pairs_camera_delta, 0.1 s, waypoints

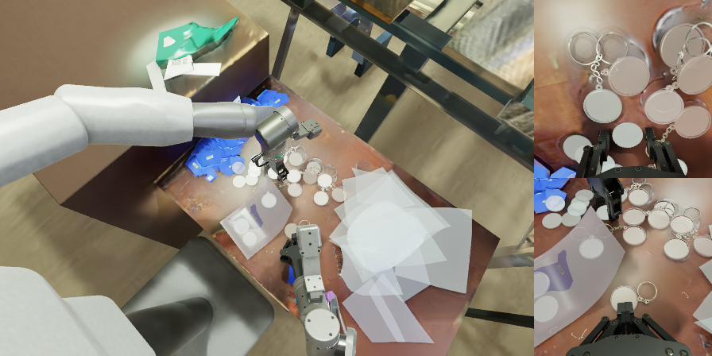R 69 145 712, -9 -50 86, 99 -11 4, 0. L 23 -21 813, 4 30 95, 60 75 -27, 43. Camera 773, 0 -34 -94

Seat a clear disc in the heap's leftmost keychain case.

R: position x=+0 y=+0 z=+0 | L: position x=+0 y=+2 z=+3 rotation rx=+0.0 ry=+0.4 rz=+0.0 grip=+1
